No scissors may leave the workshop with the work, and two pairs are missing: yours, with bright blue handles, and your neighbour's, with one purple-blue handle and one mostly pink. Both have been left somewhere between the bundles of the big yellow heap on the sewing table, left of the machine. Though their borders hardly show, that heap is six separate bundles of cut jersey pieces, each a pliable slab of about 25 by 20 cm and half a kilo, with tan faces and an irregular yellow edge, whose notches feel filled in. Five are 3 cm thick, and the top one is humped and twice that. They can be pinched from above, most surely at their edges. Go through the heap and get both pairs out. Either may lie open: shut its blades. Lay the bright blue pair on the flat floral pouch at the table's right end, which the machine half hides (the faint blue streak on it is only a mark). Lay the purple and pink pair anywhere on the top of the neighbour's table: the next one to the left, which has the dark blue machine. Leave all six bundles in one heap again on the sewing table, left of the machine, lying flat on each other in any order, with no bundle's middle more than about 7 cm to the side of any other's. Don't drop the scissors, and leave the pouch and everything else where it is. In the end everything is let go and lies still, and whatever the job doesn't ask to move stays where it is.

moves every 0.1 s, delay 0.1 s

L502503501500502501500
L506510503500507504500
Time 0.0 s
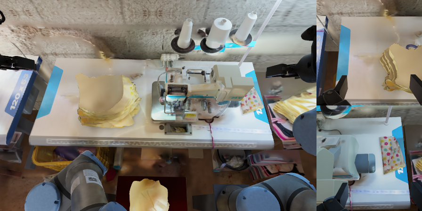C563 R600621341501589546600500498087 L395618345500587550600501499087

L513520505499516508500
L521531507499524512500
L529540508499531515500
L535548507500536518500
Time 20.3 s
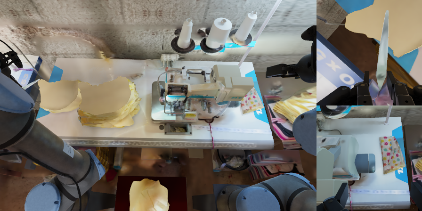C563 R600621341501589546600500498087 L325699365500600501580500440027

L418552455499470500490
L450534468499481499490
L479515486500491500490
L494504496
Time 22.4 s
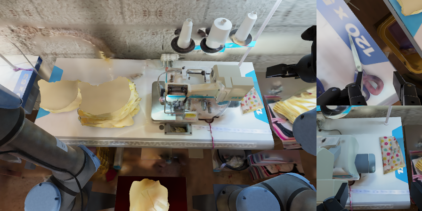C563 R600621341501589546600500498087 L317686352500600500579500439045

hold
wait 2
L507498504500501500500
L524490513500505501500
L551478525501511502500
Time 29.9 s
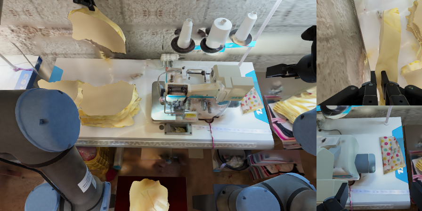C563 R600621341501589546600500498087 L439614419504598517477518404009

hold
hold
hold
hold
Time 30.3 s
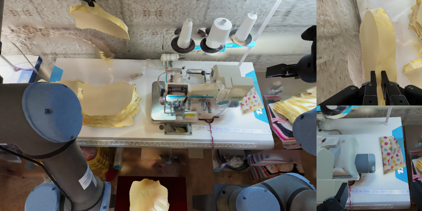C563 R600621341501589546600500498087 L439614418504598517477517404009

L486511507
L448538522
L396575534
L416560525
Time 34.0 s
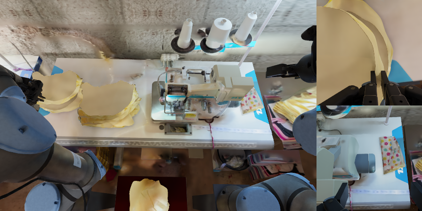C563 R600621341501589546600500498087 L364699359504598517476518404009

hold
hold
hold
L501501500499500499536
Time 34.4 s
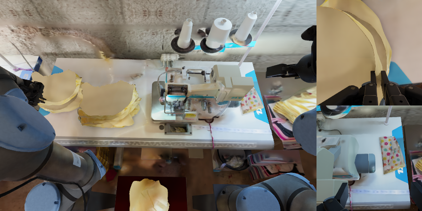C563 R600621341501589546600500498087 L364699359504598517476518404009

L500500500500500499536
L500495500500500500536
L499491500500500500527
L505478499500500500515
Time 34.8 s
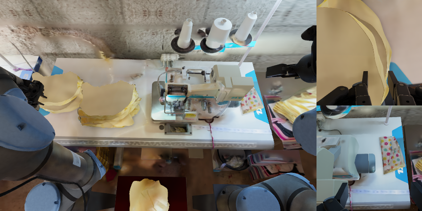C563 R600621341501589546600500498087 L364699358504598517476517404043

L509467499
L522461497500498501500
L531463496500496500500
L543466493500494500500
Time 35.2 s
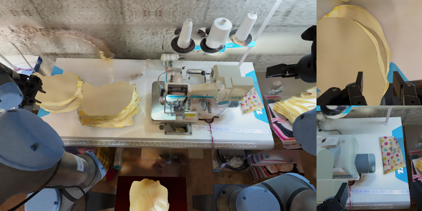C563 R600621341501589546600500498087 L369688358504599517478517404045

L547466492500494500500
L551467492500494500500
L551468491500494500500
L550467492500494500500
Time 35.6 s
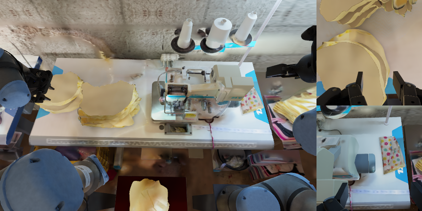C563 R600621341501589546600500498087 L388675355503598517486517402045

L551467491500494500500
L551466492500494500500
L551467492500494500500
L550467492500494500500
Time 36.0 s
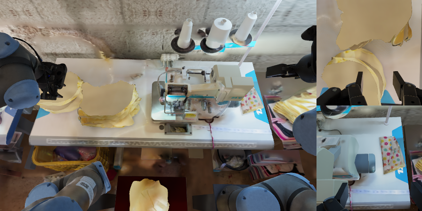C563 R600621341501589546600500498087 L407663352502599517494517402045

L551467491500494500500
L551467491500494500500
L551467491500494500500
L551467491500494500500
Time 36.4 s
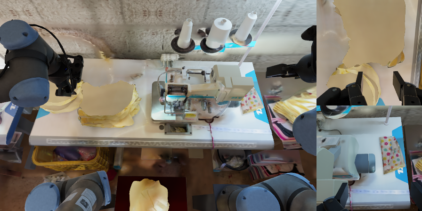C563 R600621341501589546600500498087 L426652349501599517501517401045

L551467491500494500500
L532479495500497501500
L513491498
hold
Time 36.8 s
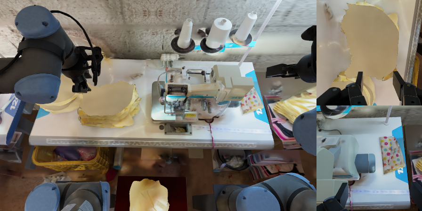C563 R600621341501589546600500498087 L438644347499599517506517402045

hold
hold
L499509499500501500500
L497533497500506500500
L494565492500511500500
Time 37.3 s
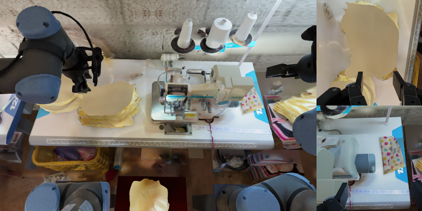C563 R600621341501589546600500498087 L438648346499599517503517402045

L493587485500515500500
L493592478500516500500
L495581475500514500500
L497555480500510500500
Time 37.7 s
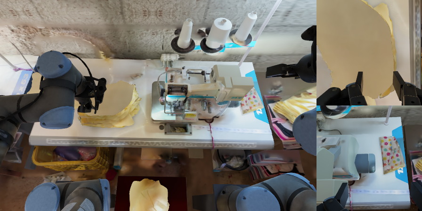C563 R600621341501589546600500498087 L436679340503599517484517403045

L499525489500505500500
L500505497
hold
hold
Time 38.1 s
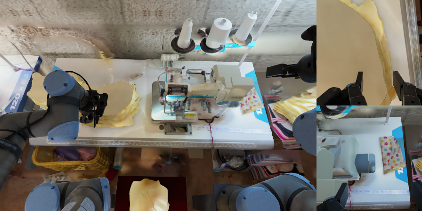C563 R600621341501589546600500498087 L435685337503599517480517403045

hold
L500504500
L500507500501499500500
L500510500
L499509499
L499508499
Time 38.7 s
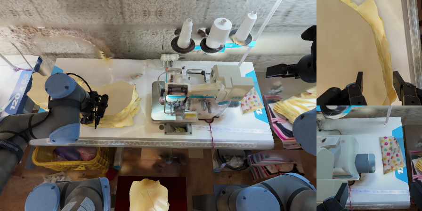C563 R600621341501589546600500498087 L435688337503598518481518403045

L499506499500500500460
L500504500500500500460
L500502500500500500460
L500501500500500500469
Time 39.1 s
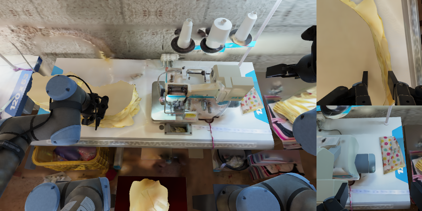C563 R600621341501589546600500498087 L435689337503598518481518403015

L500501500500500500484
L500500500500500500490
L501490502500500500490
L501480504500500500490
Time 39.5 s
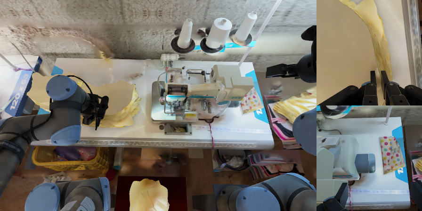C563 R600621341501589546600500498087 L435689337503598517481518403010

L501482504
L500492502
hold
hold
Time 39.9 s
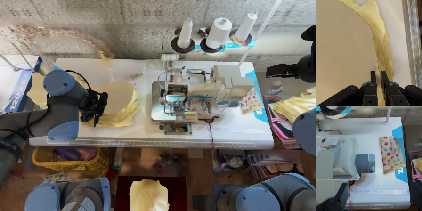C563 R600621341501589546600500498087 L435685338503598518481518403009

L501486505
L502472510
L504454521
L505448528
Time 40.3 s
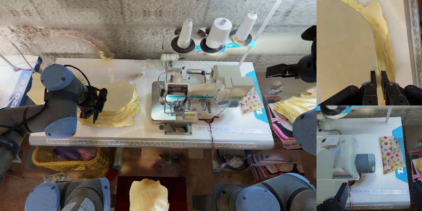C563 R600621341501589546600500498087 L436676341503598518481518403009

L507447539
L508451544499499500490
L510458551
L510462554499498500490
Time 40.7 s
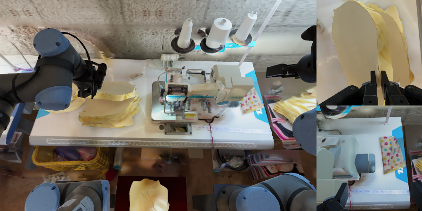C563 R600621341501589546600500498087 L438660354503598517482518403009

L509466557500498500490
L508466557
L507466557500498500490
L507466557
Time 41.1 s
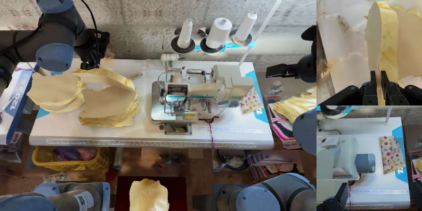C563 R600621341501589546600500498087 L442645377503598517484518403009

L507466557500498500490
L507466557
L507466557500498500490
L506466558
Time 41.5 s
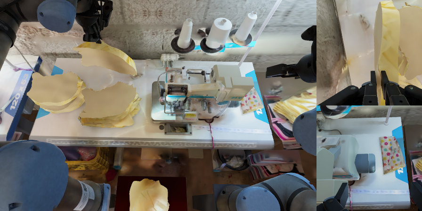C563 R600621341501589546600500498087 L444633398503598517486518403009

L507466558499498500490
L507466557499498500490
L505479536
L502492515
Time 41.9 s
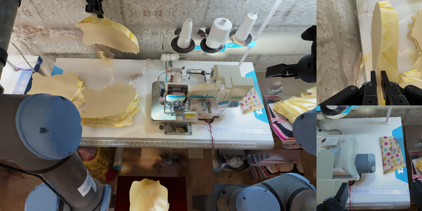C563 R600621341501589546600500498087 L446621418502599517488517402009

L500502499
hold
hold
hold
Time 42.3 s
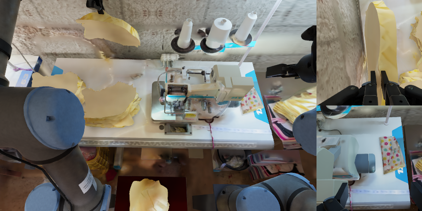C563 R600621341501589546600500498087 L446622418502599516488516402009

hold
hold
hold
hold
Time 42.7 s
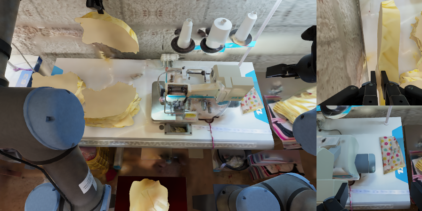C563 R600621341501589546600500498087 L446621418502599516488517402009

hold
hold
hold
hold
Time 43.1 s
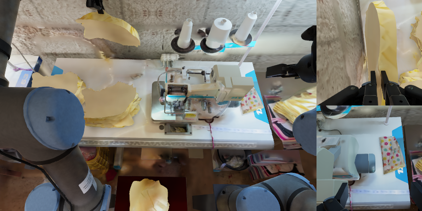C563 R600621341501589546600500498087 L446621418502599517488517402009

hold
L484508507
L442528521
L386555533
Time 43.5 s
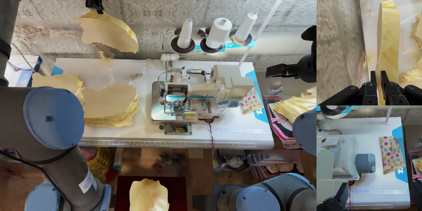C563 R600621341501589546600500498087 L440624420502599517488517402009

L408546524
L390555516
L377561506
L388554504
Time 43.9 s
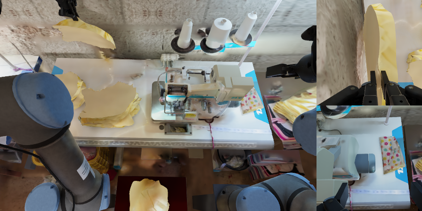C563 R600621341501589546600500498087 L397645427502599517488517402009

L412544494
L441531493
L448526493
L489508499
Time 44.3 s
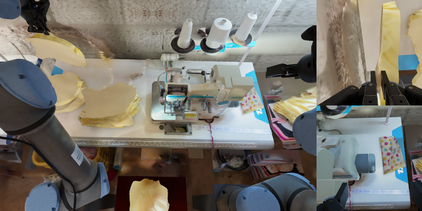C563 R600621341501589546600500498087 L370657425502599517488517402009

L500503500
L500502500
L500502500
hold
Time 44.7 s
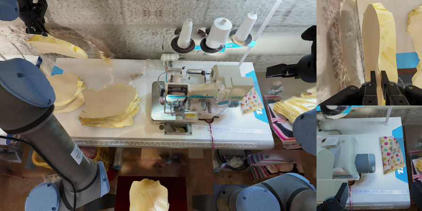C563 R600621341501589546600500498087 L370657425502599517488517402009

hold
hold
L498501496
L493500483
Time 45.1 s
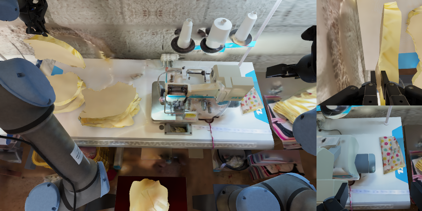C563 R600621341501589546600500498087 L370658425502599516488517402009

L486501464
L482500445
L482504430
L485508421
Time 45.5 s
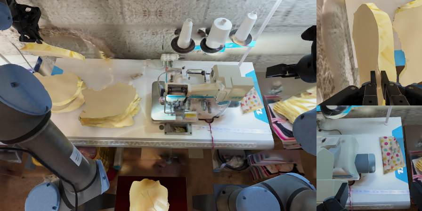C563 R600621341501589546600500498087 L365659407502599516488516402009

L489513417
L495517418
L500520424
L504520434
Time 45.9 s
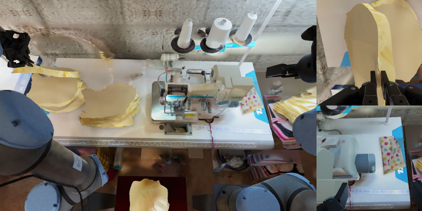C563 R600621341501589546600500498087 L363665378502599516488516402009

L505518449
L504512468
L502506486
L501501497
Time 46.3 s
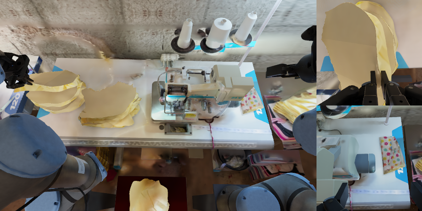C563 R600621341501589546600500498087 L364670364502599516488517402009

hold
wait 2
L499515497
L496549489
L497578480
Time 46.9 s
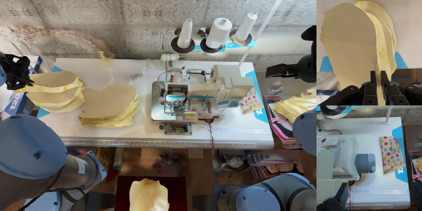C563 R600621341501589546600500498087 L364675363502599517488517402009

L499572479
L501538488
L501511496
hold
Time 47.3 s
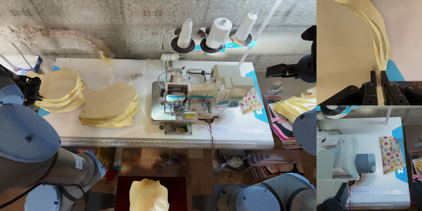C563 R600621341501589546600500498087 L363693358502599517488517402009

hold
hold
L500500499500500500536
L500500499500500500536
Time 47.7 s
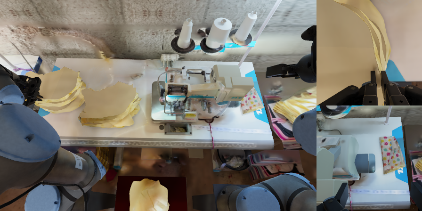C563 R600621341501589546600500498087 L363693358502599517488517402009

L500496500501500500536
L500491500501500500527
L505478499500500500515
L509467499
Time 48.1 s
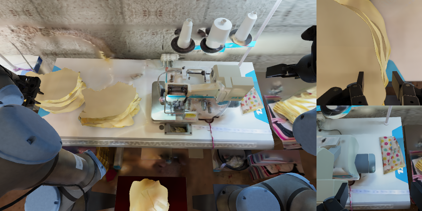C563 R600621341501589546600500498087 L364691358502598517488517402045

L521462497
L531464496501499500500
L542466494501498500500
L547467493
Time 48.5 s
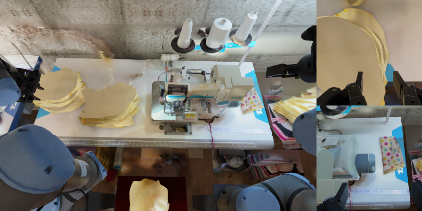C563 R600621341501589546600500498087 L374678356502598517490518402045

L550468493500498500500
L551468493
L550467493500498501500
L551467492500498501500
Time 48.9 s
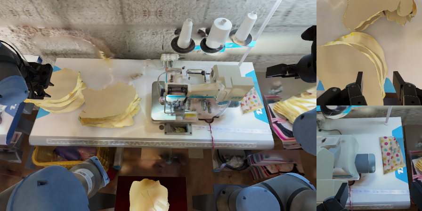C563 R600621341501589546600500498087 L393666354502598517492517402045

L550468492
L551468493500498500500
L550468493
L551468493501498500500
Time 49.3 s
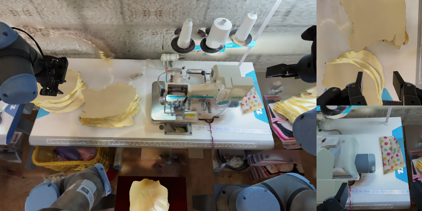C563 R600621341501589546600500498087 L411655351501599517494517402045

L551468492501498500500
L551468492
L550467492500498500500
L550468492
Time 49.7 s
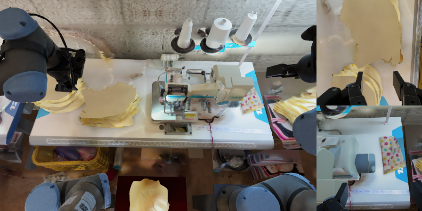C563 R600621341501589546600500498087 L428645349501598518496518402045

L532480495
L514492498
hold
hold
